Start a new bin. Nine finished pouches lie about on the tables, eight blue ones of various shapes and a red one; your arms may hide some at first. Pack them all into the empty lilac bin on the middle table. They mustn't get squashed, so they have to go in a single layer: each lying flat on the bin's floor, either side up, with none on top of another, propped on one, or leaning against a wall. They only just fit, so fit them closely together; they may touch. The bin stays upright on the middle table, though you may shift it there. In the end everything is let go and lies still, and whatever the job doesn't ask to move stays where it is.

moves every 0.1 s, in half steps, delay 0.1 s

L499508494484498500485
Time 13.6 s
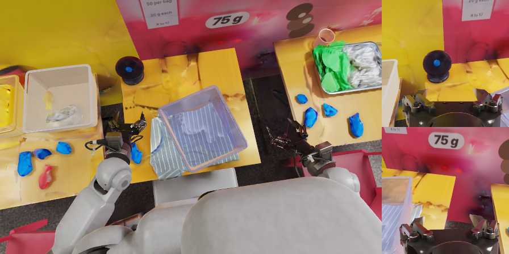C577 R581717308468559575592499540088e608662161 L442717318497557582600501503088e400680178

L498516486468494499485
L497502493468492497490e430462607
L495506489467496501500e425444614
L490516484467494501500
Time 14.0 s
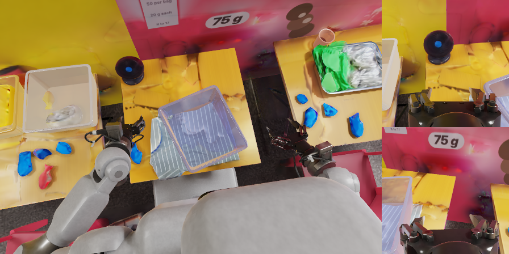C577 R581717308468559575592499540088e608662161 L442721314495575566600500508074e393679192

L493524481466490499500
L492536471472486496500e486488555
L489542464478482497500e486482528
L487552452484480500500
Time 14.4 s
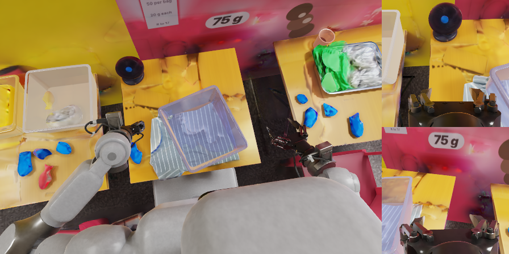C577 R581717308468559575592499540088e608662161 L441728307492588546599500517074e388675205

L490550456492482499500
L494556447490482497500e484472484
L494558445492482497500e479464489
L487556448494482499500
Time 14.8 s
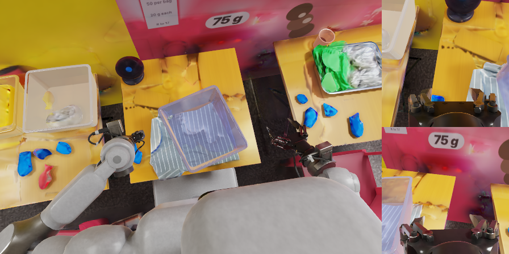C577 R581717308468559575592499540088e608662161 L438738298487591539595500531074e386672204

L492558446492482497500
L495536465494490499500
L494532471496492499500
L494534471498490500500e493486493
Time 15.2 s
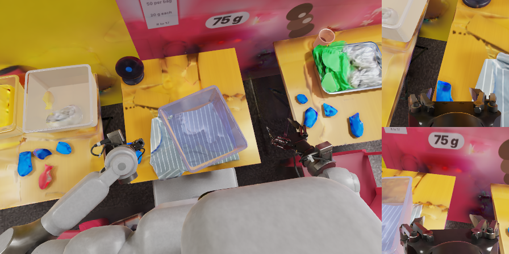C577 R581717308468559575592499540088e608662161 L437746291485593535592500540074e386670201

L495538465496490499500e493486495
L495522479
L496520487498496500500
L497522492
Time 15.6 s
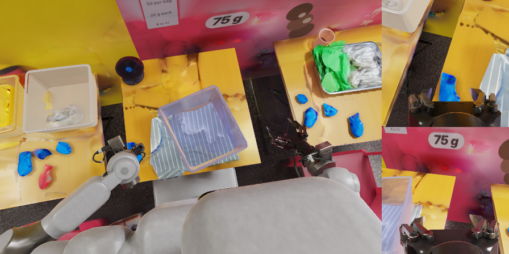C577 R581717308468559575592499540088e608662161 L436752286483593533589500546074e385668199

L499524492
L501520494498498498500
L499518494
L499518494
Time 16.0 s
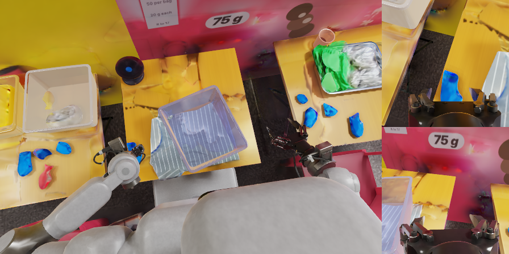C577 R581717308468559575592499540088e608662161 L435756285483593532588500547074e385669199

L499518494500498500500
L501516494e497498508
L503510494e496494512
hold
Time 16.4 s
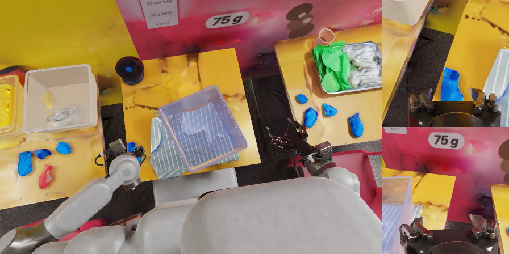C577 R581717308468559575592499540088e608662161 L435758284483593532588500548074e385669199

hold
hold
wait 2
L497520504
L499534506
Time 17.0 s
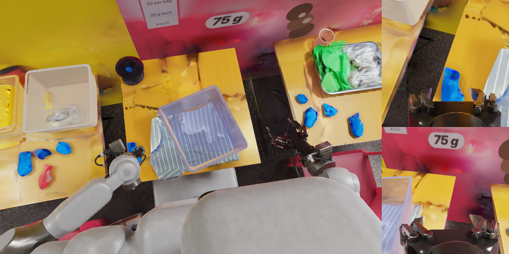C577 R581717308468559575592499540088e608662161 L435759284483593532588500548074e385668199

L499536504
L501530504
L500524502
L502520502
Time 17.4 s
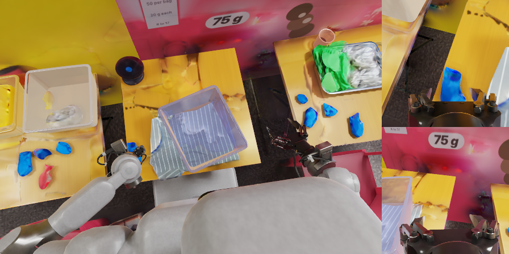C577 R581717308468559575592499540088e608662161 L435765285483593532588500548074e387671199

L502516502498498500500
L504516503
L502516502
L502516502
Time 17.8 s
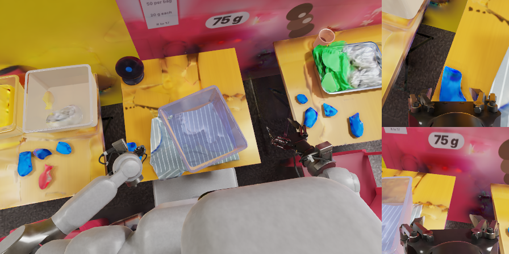C577 R581717308468559575592499540088e608662161 L434769286482593531587500549074e388674200

L502510500
L504504501
hold
hold
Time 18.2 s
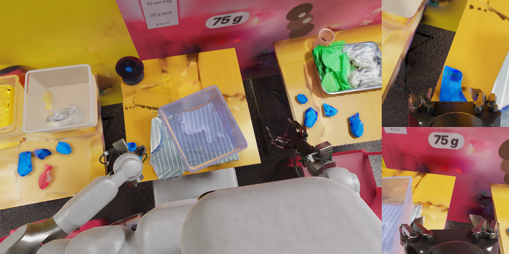C577 R581717308468559575592499540088e608662161 L434770286482593531587500549074e388674200

hold
hold
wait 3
L500500500500500500460
L500500500500500500460
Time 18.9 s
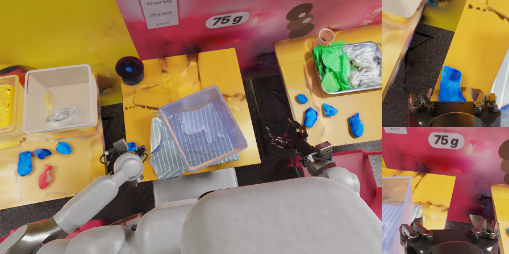C577 R581717308468559575592499540088e608662161 L435770286483593531587500549068e388675200

L500500500500500500460
L500500500500500500477
L500500500500500500483
L500500500500500500483
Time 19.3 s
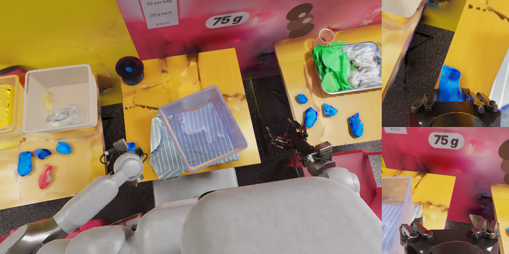C577 R581717308468559575592499540088e608662161 L435770286483593531587500549038e388675200

L500500500500500500483
L500478500
L500456500
L512422514
L525402522504502499490
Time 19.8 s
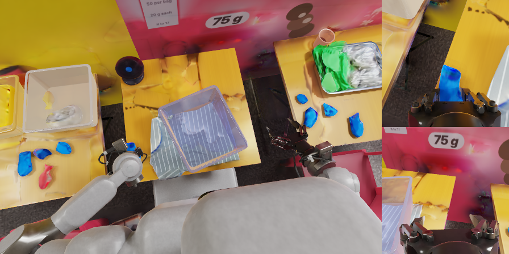C577 R581717308468559575592499540088e608662161 L435765285482594530587501549038e388674201

L549394537507506497490
L561400541505506497490
L576404549505506493490
L575406551507508495490e462414662
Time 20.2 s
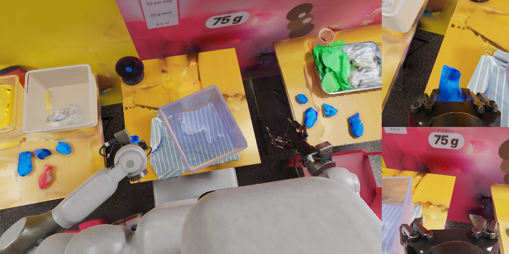C577 R581717308468559575592499540088e608662161 L446746291485594531588498547038e388674210

L569410554508510501490
L571416555506510501490e493368685
L543444539506506501490e504416614
L507476523506504503490
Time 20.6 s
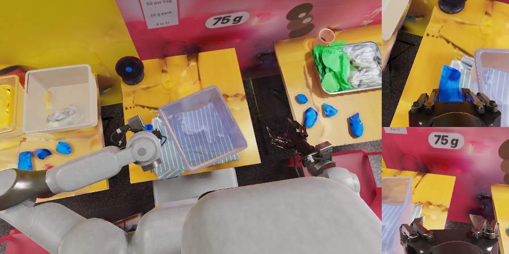C577 R581717308468559575592499540088e608662161 L461730300490593534590494543038e384657241

hold
hold
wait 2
L522490513498500500490
L546480529496502499490
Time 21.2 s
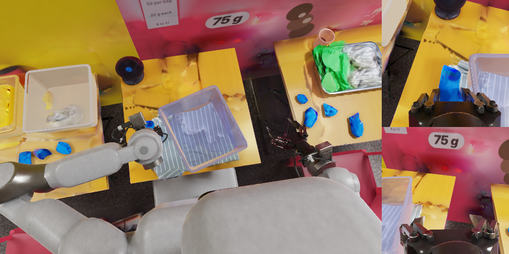C577 R581717308468559575592499540088e608662161 L461729301490593535591494542038e384653244

L558472543498504498490
L554474544500504498490
L556484543502504498490
L559490541502506498490
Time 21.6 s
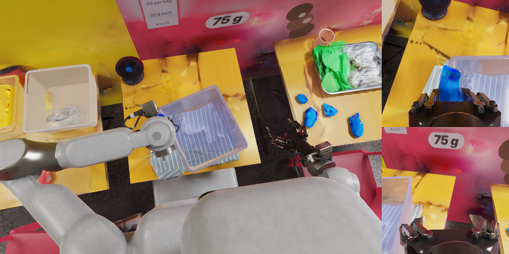C577 R581717308468559575592499540088e608662161 L473724308492594533592494540038e392648261

L560508533504504499490e547482563
L560522533506502501490e552480562
L549538525506504503490
L545548525510506501490
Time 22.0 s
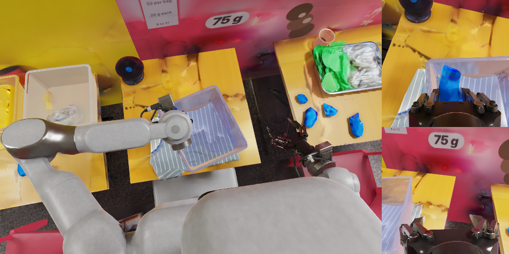C577 R581717308468559575592499540088e608662161 L485727315494593537593492537038e402646273

L538562516508504501490e543504535
L535568509504504501490e545500537
L526564516501500504490
L526564516
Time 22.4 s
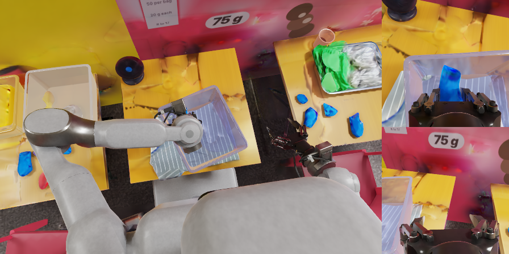C577 R581717308468559575592499540088e608662161 L493738319494591542594490534038e411648280

L530568514496494501490
L528568514492492501490e551520526
L525568512490492499490e545516521
L514560514494494501490
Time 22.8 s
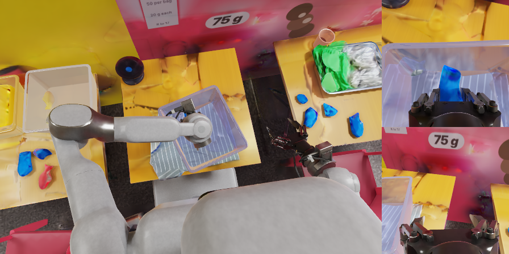C577 R581717308468559575592499540088e608662161 L500751322493592538592492537038e420654284

L507544507496496501490
L504538499
L498536498
L497536495
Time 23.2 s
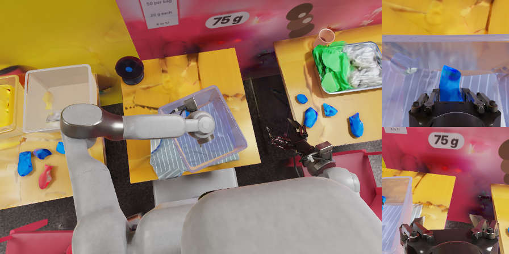C577 R581717308468559575592499540088e608662161 L500760325491593536592493540038e424657285

L499530496
L499524496
L501520496e506502503
L500518498e508500503
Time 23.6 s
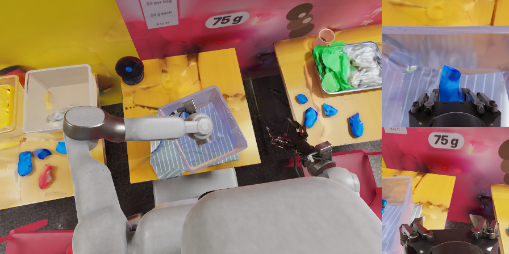C577 R581717308468559575592499540088e608662161 L500765324491593536592493540038e424659284

L500514500
L498514502
L500514498
L503510496
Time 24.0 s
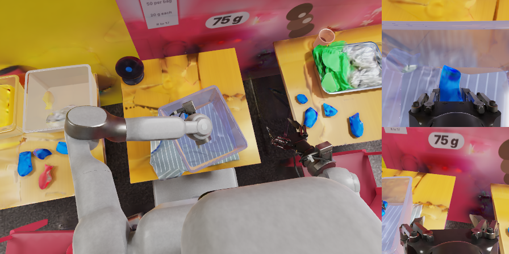C577 R581717308468559575592499540088e608662161 L499768325491593536592493540038e425660285

L505504497
L505502497
L503502496
L503502496
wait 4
L502500500500500500517
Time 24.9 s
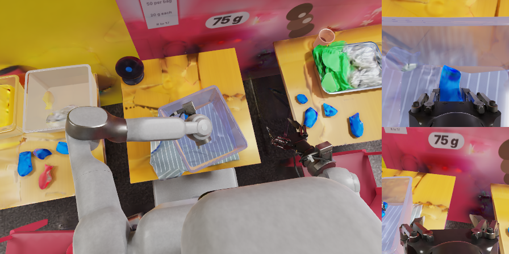C577 R581717308468559575592499540088e608662161 L499769324491593536592493540038e425660284

L502500500500500500517
L500500500500498500513
hold
hold
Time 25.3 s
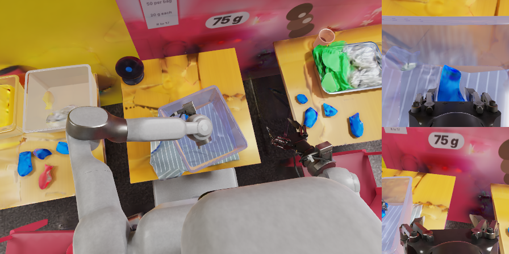C577 R581717308468559575592499540088e608662161 L500769324491593536591493540053e426660285

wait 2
L498478500
L498456500
L491414505
L483388504502502500500
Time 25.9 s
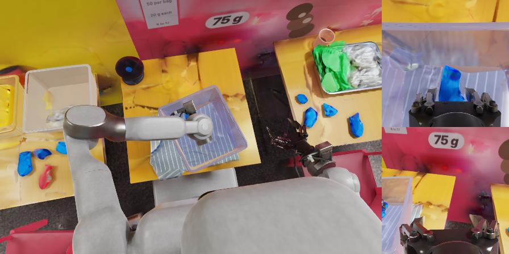C577 R581717308468559575592499540088e608662161 L499765323491593535591494540053e425659285

L475378504504506501500
L467382501504506501500
L450390499504506503500
L440394495504506503500
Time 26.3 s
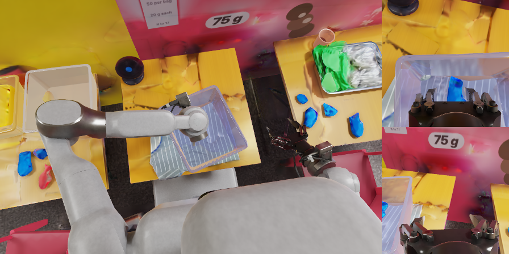C577 R581717308468559575592499540088e608662161 L494743323491593536592495539053e416645284

L423412489504506503500e428418455
L411428487e422424438
L413456483499502504500
L426476483
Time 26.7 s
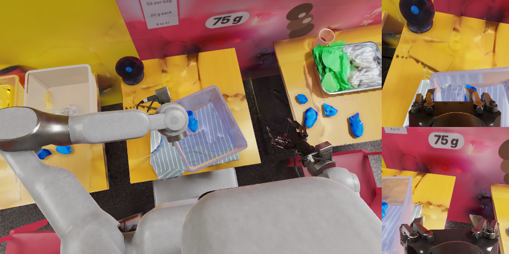C577 R581717308468559575592499540088e608662161 L477725320490592537594496535053e400630274

L432490482500504502500
L428496481
L430502480
L432506480498502500500
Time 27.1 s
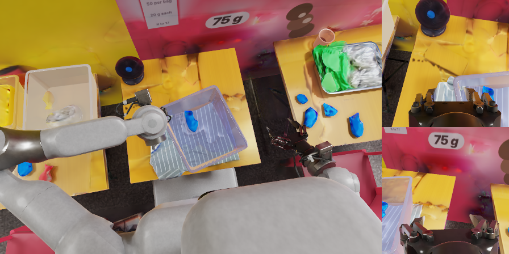C577 R581717308468559575592499540088e608662161 L464723317490592537594497533053e390627262

L432512480
L430514482
L430518478500502500500
L432520478
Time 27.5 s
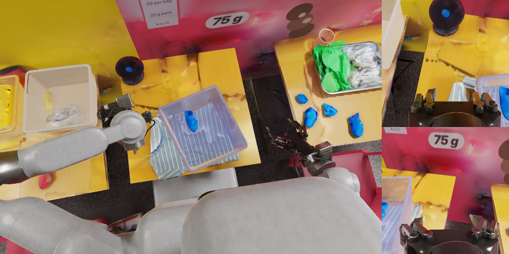C577 R581717308468559575592499540088e608662161 L449725313491593537595497531053e381626246

L433520476498502500500
L435520476
L432520478500500502500
L430520478500502502500
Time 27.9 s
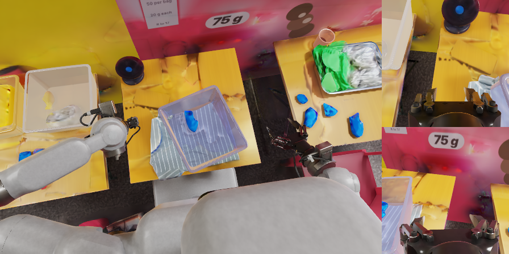C577 R581717308468559575592499540088e608662161 L437729310492593536596497529053e376626232

L431524476
L429524476
L431524476498500500500
L431524476
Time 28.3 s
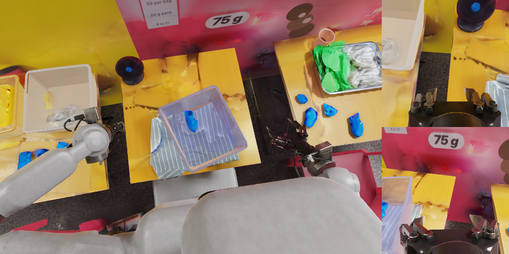C577 R581717308468559575592499540088e608662161 L422733306492593537596498527053e374626216

L429526476498500500500
L431526476498502502500
L431526476
L432526478498500500500
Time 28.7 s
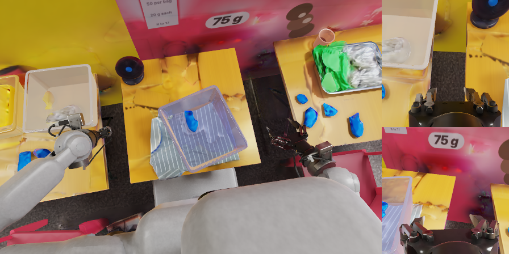C577 R581717308468559575592499540088e608662161 L409737302492593537597498525053e374626205

L432528478
L430528478498500502500
L433530476
L430530478498500500500
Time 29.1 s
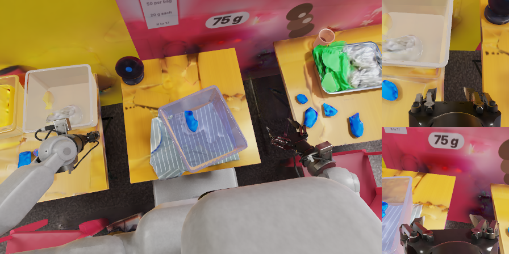C577 R581717308468559575592499540088e608662161 L396742299493593537597499523053e375626198

L431530476
L431530476498500502500
L433532476
L433534476498502502500
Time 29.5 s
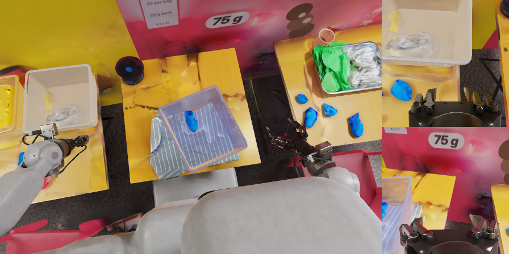C577 R581717308468559575592499540088e608662161 L383748296493593536598499522053e376626195

L433534476
L433534476
L432534478498500502500
L432536478
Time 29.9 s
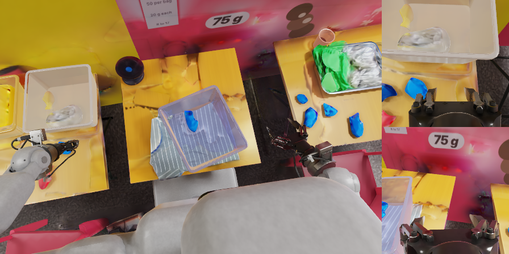C577 R581717308468559575592499540088e608662161 L372753293493593536598499521053e376626195

L434536478498502500500
L435538476
L458524484
L466524487
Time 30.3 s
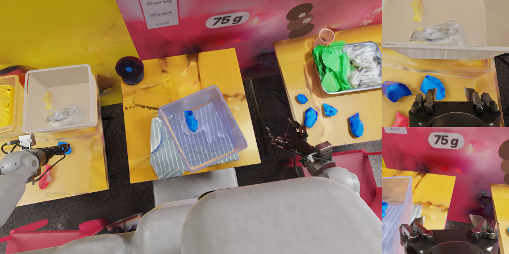C577 R581717308468559575592499540088e608662161 L359760290494593536598499519053e375627198

L469526491500502500500
L462528484
L478518487
L487518492
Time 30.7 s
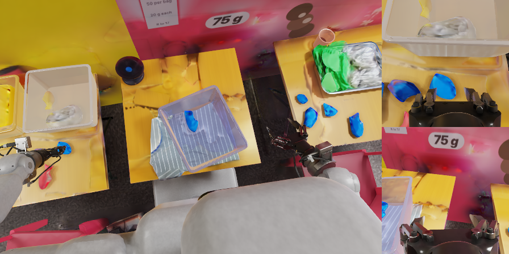C577 R581717308468559575592499540088e608662161 L352765288494593536598499519053e374627202

L490520497
L489522494e499514508
L489518494e499514504
L491516495498502500500
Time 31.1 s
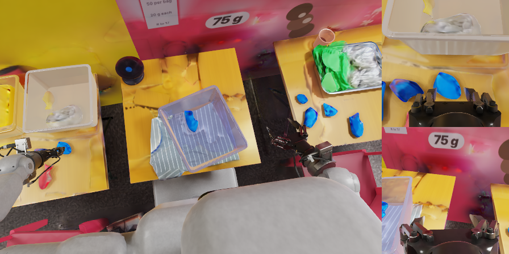C577 R581717308468559575592499540088e608662161 L350768287493593536598500519053e374629205

L492514497
L492512501
L492512499
L497508495
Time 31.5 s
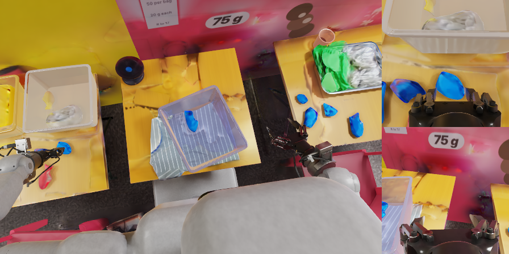C577 R581717308468559575592499540088e608662161 L348771287494593535598500518053e374630207

L499506496
L501504496
L501502496
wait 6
L499518504500500500534
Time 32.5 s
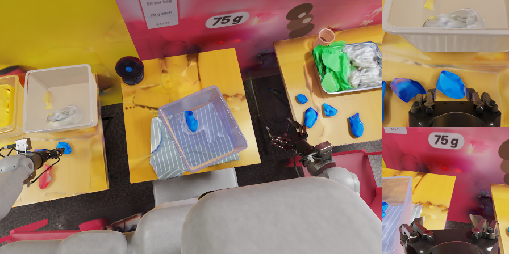C577 R581717308468559575592499540088e608662161 L348772287494593535598500518053e374631208

L499534506500500500534
L503538505500500500523
L500530502500500500507
L500524500
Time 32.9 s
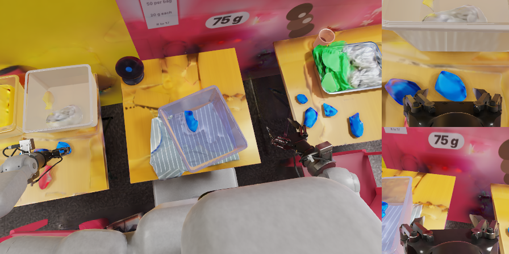C577 R581717308468559575592499540088e608662161 L348777288494593536598499518087e374633212

L500520502
L500518502
L499516504
L501516504
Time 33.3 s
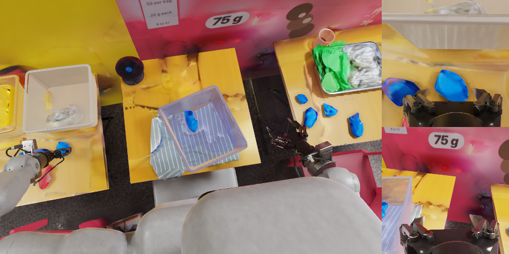C577 R581717308468559575592499540088e608662161 L347781288494593536598499518087e374635215

L501516504
L502512500
L500506500
hold
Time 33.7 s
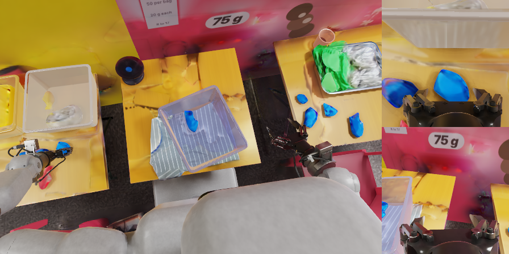C577 R581717308468559575592499540088e608662161 L347783289494593536598500518087e375637217

hold
hold
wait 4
L500500500500500500460
L500500500500500500460
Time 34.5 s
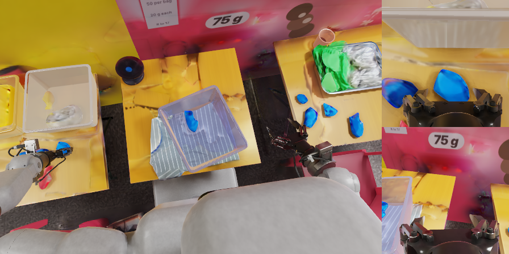C577 R581717308468559575592499540088e608662161 L347783289494593535598500518082e375637217

L500500500500500500463
L500500500500500500482
L500500500500500500485
L500500500500500500485
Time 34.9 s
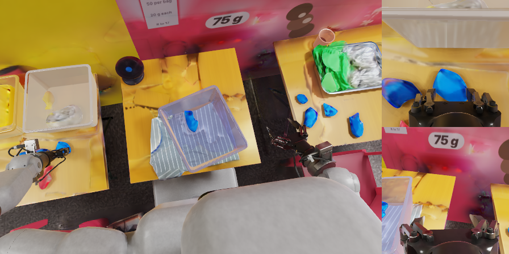C577 R581717308468559575592499540088e608662161 L347783289494593536598500518055e375637217

L500500500500500500485
L500478500
L500456500
L505438505
L517434509502502500490
L551426507502508500490
